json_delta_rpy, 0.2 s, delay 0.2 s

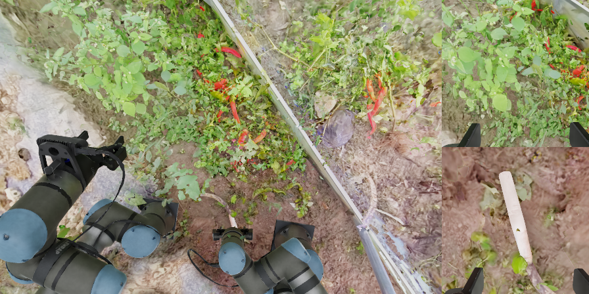R 37 -29 98, -15 -4 -99, -19 98 -1, 88. L 372 357 451, 49 1 -87, 2 -100 0, 87. Camera 461 53 1092, -11 2 -99, 16 -99 -3

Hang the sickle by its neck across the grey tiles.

{"right": {"position": {"x": -7.5, "y": -3.3, "z": -4.6}, "rotation": {"roll": 0.0, "pitch": 0.5, "yaw": 3.3}}}
